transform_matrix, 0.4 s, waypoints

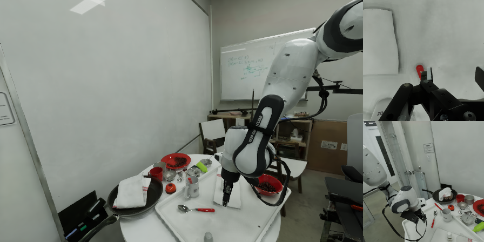R 562 12 134, 14 7 -99, -21 98 5, 58. Camera 405 559 647, 54 -81 -25, -84 -54 -6
matrix: -0.968 -0.209 0.136 0.562 -0.201 0.977 0.075 0.012 -0.148 0.045 -0.988 0.134; gripper: 0.058

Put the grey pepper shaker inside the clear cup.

matrix: -0.997 -0.072 0.019 0.585 -0.071 0.997 0.012 0.131 -0.019 0.010 -1.000 0.124
